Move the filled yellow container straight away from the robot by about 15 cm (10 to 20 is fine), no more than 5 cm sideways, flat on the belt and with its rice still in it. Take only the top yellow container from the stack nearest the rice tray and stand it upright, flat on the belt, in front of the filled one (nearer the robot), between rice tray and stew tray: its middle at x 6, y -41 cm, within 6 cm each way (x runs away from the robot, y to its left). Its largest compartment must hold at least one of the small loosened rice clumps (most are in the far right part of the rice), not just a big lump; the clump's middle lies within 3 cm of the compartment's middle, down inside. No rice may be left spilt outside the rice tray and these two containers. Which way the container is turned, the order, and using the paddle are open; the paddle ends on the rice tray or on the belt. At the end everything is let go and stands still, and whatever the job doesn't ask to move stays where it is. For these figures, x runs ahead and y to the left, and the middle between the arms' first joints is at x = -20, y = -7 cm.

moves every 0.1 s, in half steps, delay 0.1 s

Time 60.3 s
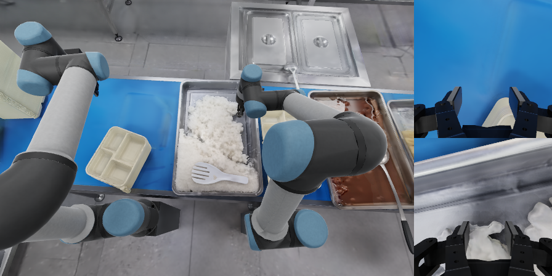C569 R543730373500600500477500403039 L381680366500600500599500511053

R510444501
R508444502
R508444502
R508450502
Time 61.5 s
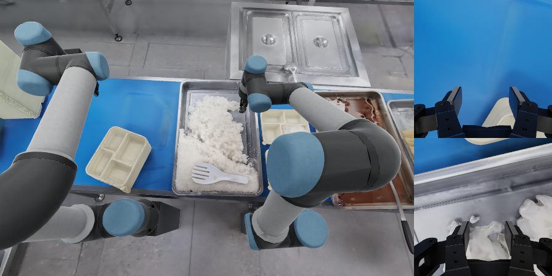C569 R545719373500600500477500403039 L381680366500600500599500511053

hold
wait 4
R508498498
R530492492500498500490
R565482482
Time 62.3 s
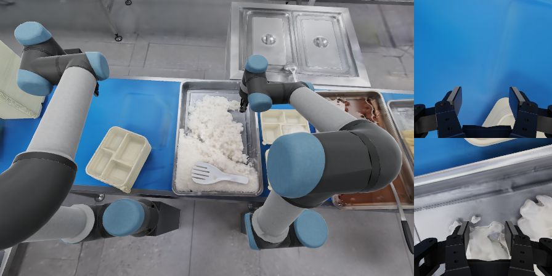C569 R545718373500600500477500403039 L381680366500600500599500511053

R606472466498494500490
R647462445498494500490
R680454421498492500490
R706452394498490500490
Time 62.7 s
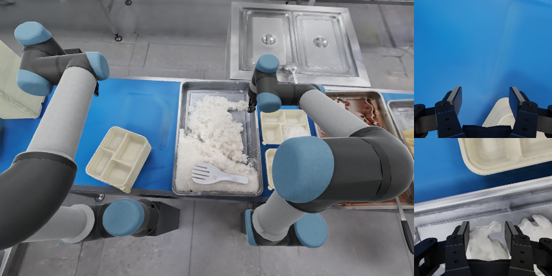C569 R556715371500600500478500402039 L381680366500600500599500511053

R719452365500490500490
R670466386500492500490
R667470366500490500490
R661476346498490500490
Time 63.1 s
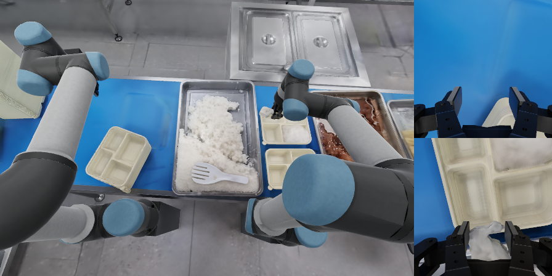C569 R581709358500600501482501402039 L381680366500600500599500511053

R664482318498488500490
R658492294498488500490
R615500335498490500490
R598510328498490500490
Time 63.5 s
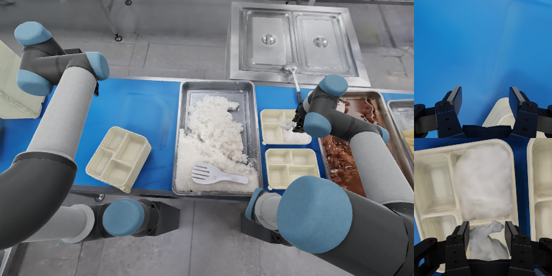C569 R601705338500600500487500401039 L381680366500600500599500511053

R578520327498490500490
R568530318498488500490
R553540315500488500490
R536550324500488500490
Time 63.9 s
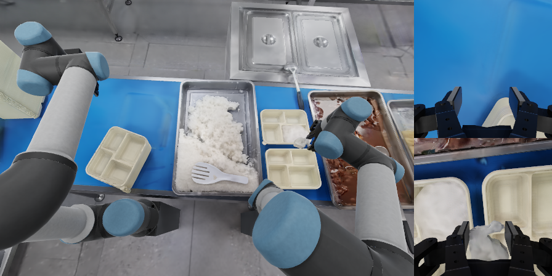C569 R612707318500600500491500400039 L381680366500600500599500511053

R521556341500488500490
R508558363498490500490
R500556388498492502490
R495550414498494502490
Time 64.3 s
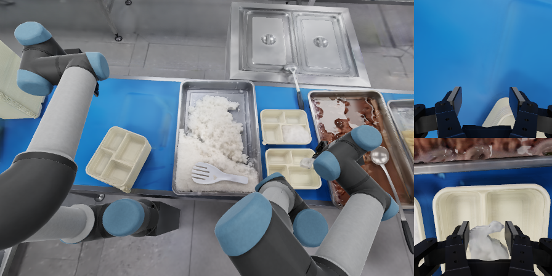C569 R616712299501600501496501400039 L381680366500600500599500511053

R494538438
R494528460
R495518476
R495512486
